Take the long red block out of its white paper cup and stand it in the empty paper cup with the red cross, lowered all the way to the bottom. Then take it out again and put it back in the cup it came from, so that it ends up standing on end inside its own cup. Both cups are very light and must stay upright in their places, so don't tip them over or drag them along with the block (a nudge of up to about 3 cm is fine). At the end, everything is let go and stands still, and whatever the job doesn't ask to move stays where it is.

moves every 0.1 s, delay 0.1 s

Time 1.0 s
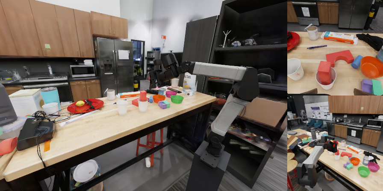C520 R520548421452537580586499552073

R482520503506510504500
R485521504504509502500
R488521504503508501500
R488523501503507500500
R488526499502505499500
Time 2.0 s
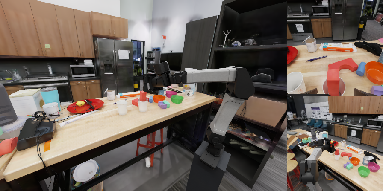C520 R512550420457524587590502544073

R494530498498502494500
R496528498498502494500
R498525499498502495500
R499523499498502495500
R500522500498502496500
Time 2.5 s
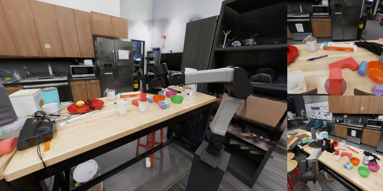C520 R510552419458524587590501543073

R500523500498502495500
R500523499498502495500
R499521499498501496500
R500514499499501497500
R501506500
hold
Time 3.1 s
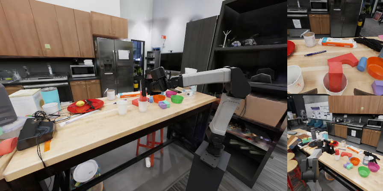C520 R510558419460528587591498542073

hold
hold
hold
R494499506503499503500
R489499513505498505500
R485505522508498505500
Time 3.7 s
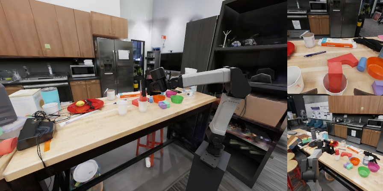C520 R509559420460525588591500542073

R482510529510498505500
R483513532509498503500
R484510530509498502500
R486502524507497502500
R489498519506497502500
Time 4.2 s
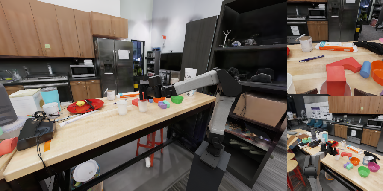C520 R505566430461517591592499540073

R493497514504497501500
R495498510503497499500
R496500507502497498493
R497501505501497498493
R498501505501497498500
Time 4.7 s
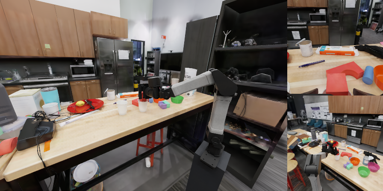C520 R503565432460513591592500540062

R498501505501498497500
R499502504500498497500
R499502503500498497500
R499500502
R499499501500499499493
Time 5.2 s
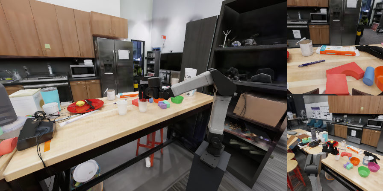C520 R503566434459514590591498542066

R499499500500500500493
hold
hold
hold
R500498500
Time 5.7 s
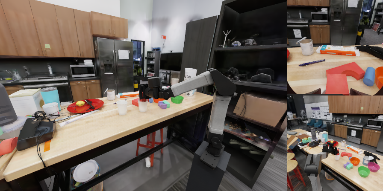C520 R503566434458514590591498542058

R500498500
R499498500500500500460
R499498500500500500460
R499498500500500500460
R500499499500500500470
R500500499500500500471
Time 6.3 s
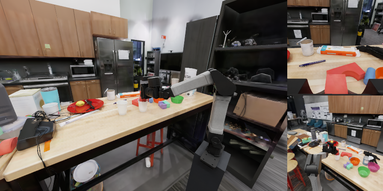C520 R502566434458514590591498542030

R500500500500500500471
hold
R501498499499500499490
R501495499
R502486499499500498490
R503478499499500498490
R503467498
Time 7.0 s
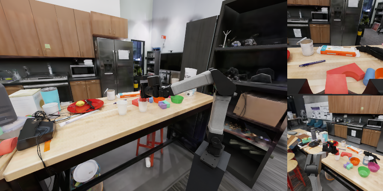C520 R502563434459515590591497542030

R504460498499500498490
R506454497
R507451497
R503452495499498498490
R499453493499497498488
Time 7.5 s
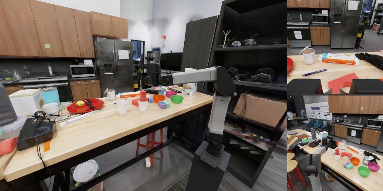C520 R501546434458514590591498542006

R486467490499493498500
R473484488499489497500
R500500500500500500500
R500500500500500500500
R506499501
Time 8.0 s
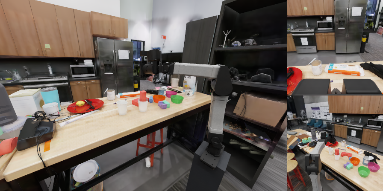C520 R497530433453510588588502547000

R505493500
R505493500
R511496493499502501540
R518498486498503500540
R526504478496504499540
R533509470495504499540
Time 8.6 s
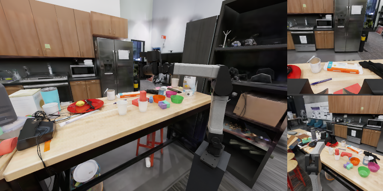C520 R498532432454512588589500546037

R533519468494504499528
R530529472493505498516
R524540480493505498500
R519545486494505497500
R516542490495504498500
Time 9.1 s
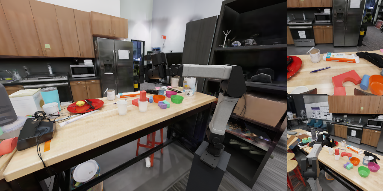C520 R506540422456519588590500545074

R512531493496504500500
R510519494498503503500
R509511495499503505500
R508508496500502505500
R506505497500502506500
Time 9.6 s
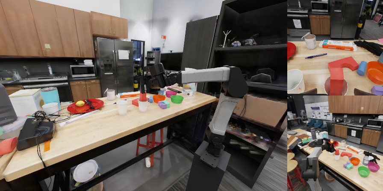C520 R509555420460528587590495543074

R505500497500502507500
R505499497501502507500
R505499497501502506500
R505501497501502505500
R505501498500502505500
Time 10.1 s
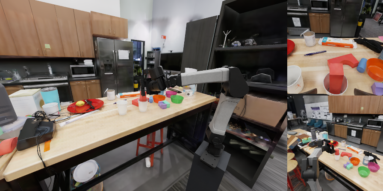C520 R509558420460529587590495543074

R504500498501502505500
R504498498501502506500
R504497498501502505500
R504496498501502506500
R504496498501502506500
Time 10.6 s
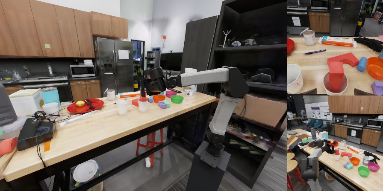C520 R509559420460529587590495543074

R504496498501502506500
R504495498501502505500
R502494499501501504500
R501495500
hold
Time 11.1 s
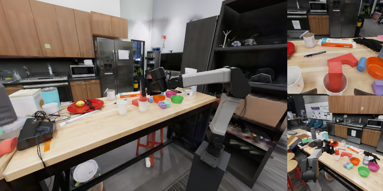C520 R510557419460526588591499541074

R500502500
R501503500
R501503500
R500502500
hold
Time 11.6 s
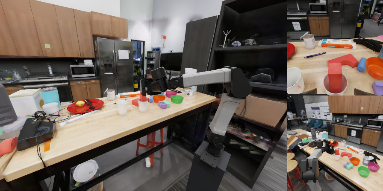C520 R510557419460526588591499541074

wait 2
R495500507502499501500
R490500513505499504500
R486506523508499505500
R483513531509498504500
R482517534509498502500
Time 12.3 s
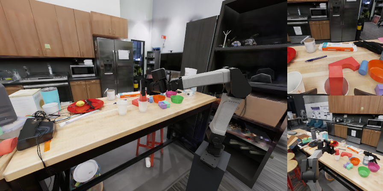C520 R509557422460520589591502540074

R481517531508497500500
R483512523506497500500
R485508518505497500500
R489506514503497499500
R491508511502497498500
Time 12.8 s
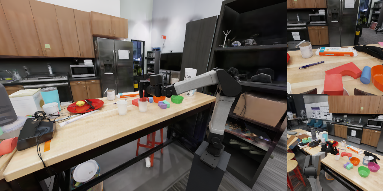C520 R505562431461513591592502539074

R493509508501498497493
R494509506501498497493
R494509505500498496500
R494509505500498496500
R495509505500498496500
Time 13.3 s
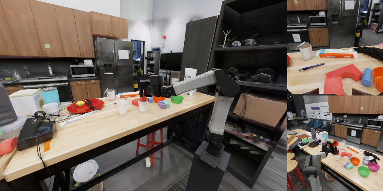C520 R504562433460511591592502540066

R495509505500498496500
R495507504500498497500
R496502502501498499493
R498497501501499500493
R499495501
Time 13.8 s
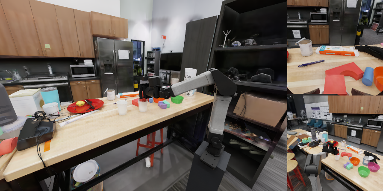C520 R503565434459513590591498542055

R500496501
R500497501
R500497500
R500497500
R500497500500500501460
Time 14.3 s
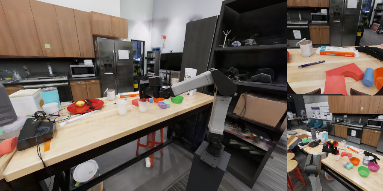C520 R503565434459513590591498542059

R500498500500500501460
R500497500500500501460
R500498500500500501471
R500498500500500501474
R500498500500500501474
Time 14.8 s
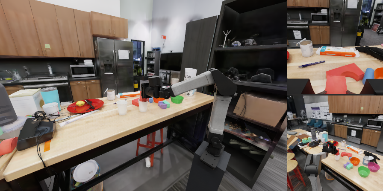C520 R503565434459513590591498542027

R500498500500500501474
R501496500500500500490
R501493499499500499490
R502484499
R503479498498500497490
R506473497498500495490
R508468496497500495490
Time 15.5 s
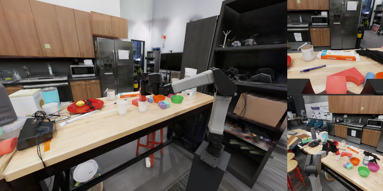C520 R501557435458511590591500542027

R509463496497500495490
R510459495497500495490
R506458493498499495490
R502459492498497495490
R489473488497493494490
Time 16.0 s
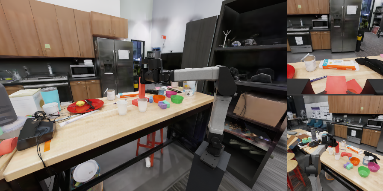C520 R501535435458508590591503542027

R475489485497489493490
R461511483496486490490
R452527480496483488490
R448529478497482487490
R463524482497486489490
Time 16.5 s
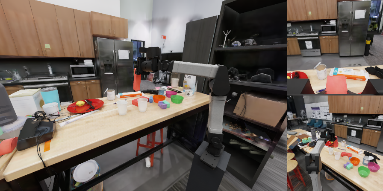C520 R491526432448507585585505552028

R465518482498486492490
R466515482499487494490
R462516482500486494490
R464520482499487493490
R468522484499489493490
